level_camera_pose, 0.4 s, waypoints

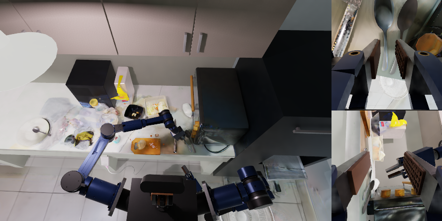R 119 1285 294, -54 -12 83, 7 -99 -9, 44. L 120 1249 509, 32 94 11, 84 -34 43, 20. Camera 1343, -1 86 52, 100 1 0
R530821323446488583507401491044 L530812377532594511584466543020

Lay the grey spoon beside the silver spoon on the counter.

L523805373532594512584466543057
